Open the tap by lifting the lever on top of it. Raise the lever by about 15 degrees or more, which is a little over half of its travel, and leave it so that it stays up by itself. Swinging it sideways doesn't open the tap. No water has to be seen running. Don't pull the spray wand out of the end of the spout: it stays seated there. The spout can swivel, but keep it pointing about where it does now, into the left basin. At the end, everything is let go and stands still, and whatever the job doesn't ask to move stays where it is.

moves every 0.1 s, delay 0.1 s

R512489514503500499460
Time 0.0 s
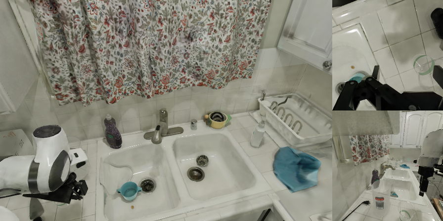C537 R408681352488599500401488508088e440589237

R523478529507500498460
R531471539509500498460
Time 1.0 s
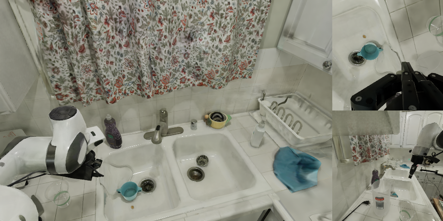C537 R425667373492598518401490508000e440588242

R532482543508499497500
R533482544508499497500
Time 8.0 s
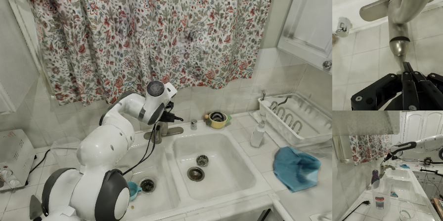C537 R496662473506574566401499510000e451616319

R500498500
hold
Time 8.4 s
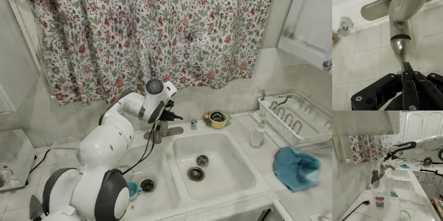C537 R496661473508575566401500511000e451617319

R498498490
R497495481
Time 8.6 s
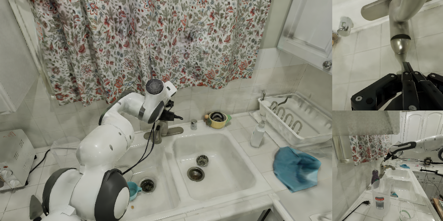C537 R496661473508575566401500512000e451617319

R495486470500499500540
R492478460500499500540
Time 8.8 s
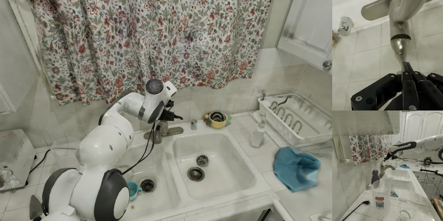C537 R496660473508575566401500512001e451616319

R489472453500499500540
R486470449500499500540
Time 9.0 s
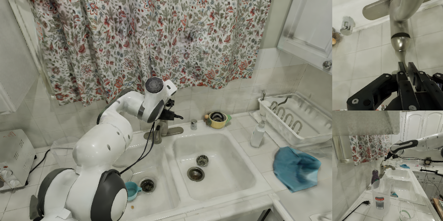C537 R496656470508574566401500512018e450613316

R487482458499499500540
R489496467499499500540
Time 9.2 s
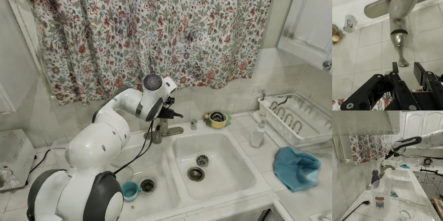C537 R495649465508574567401500512038e449608311

R492507477498499500540
R494513483498499500536
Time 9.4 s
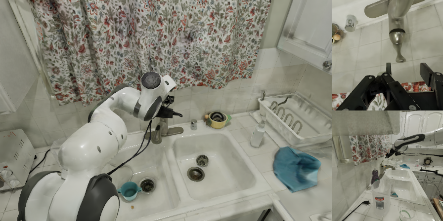C537 R494646462508574567401500512057e448605308

R495512487499499500525
R495510488499499500516
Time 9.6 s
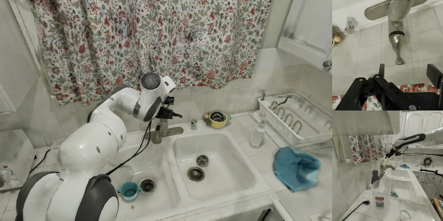C537 R494647461508574567401500512077e448604307

R496509489499499500506
R496510490
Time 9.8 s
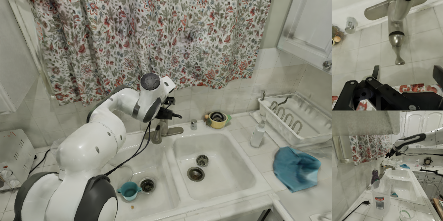C537 R494647460508574567401500512088e448604306

R498511492
R499510496
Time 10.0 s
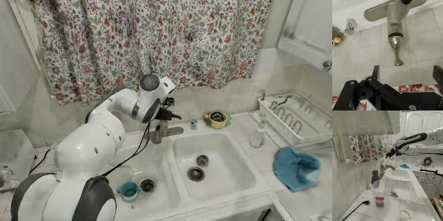C537 R493647459508574567401499512088e447603305

R500507499
R500503501
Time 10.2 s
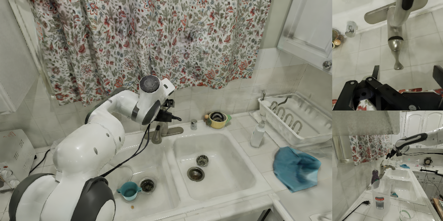C537 R493649458507575566401500512088e447602304

R500500502
R500498503
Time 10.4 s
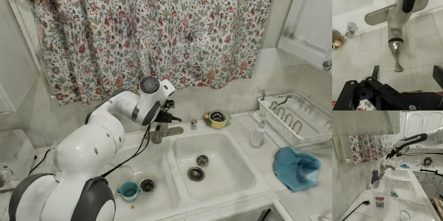C537 R493650457507575566401500511088e447602304

R500498503
R500498503
R501498502
R501498502
R502498502
R502499502
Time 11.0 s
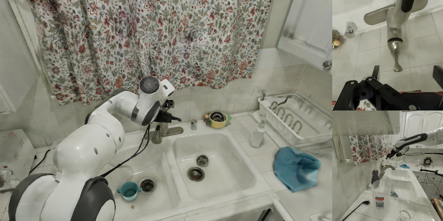C537 R492650458507575566401500511088e447602304

R501500502
hold
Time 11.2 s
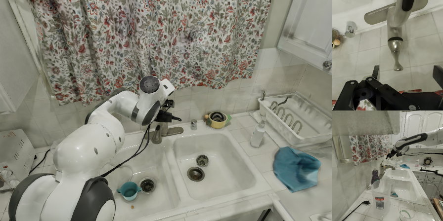C537 R493649458507575566401500511088e447602304

R500501502
R500501502
R500501501
R501502501
R501502501
R500502501
hold
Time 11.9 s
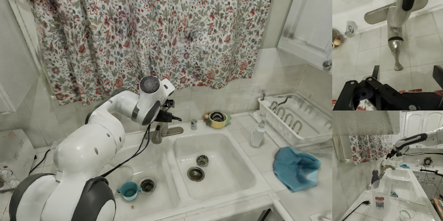C537 R493649458507575566401500511088e447602304

hold
hold
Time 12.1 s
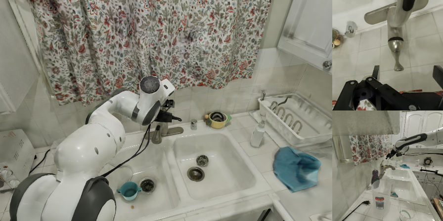C537 R493650458507575566401500511088e448602304

hold
hold
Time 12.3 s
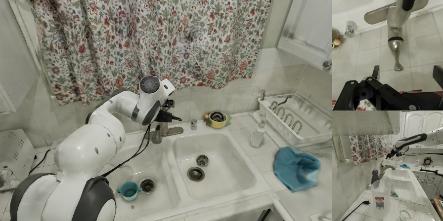C537 R493650458507575566401500511088e448602304

hold
hold
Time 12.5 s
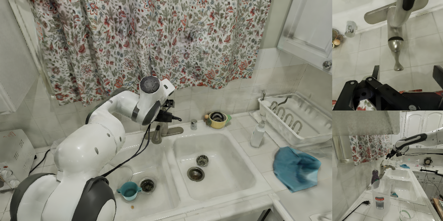C537 R493650458507575566401500511088e448602304

hold
hold
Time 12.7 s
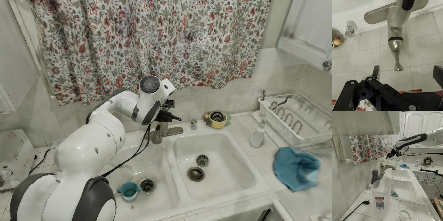C537 R493650458507575566401500511088e448602304

done
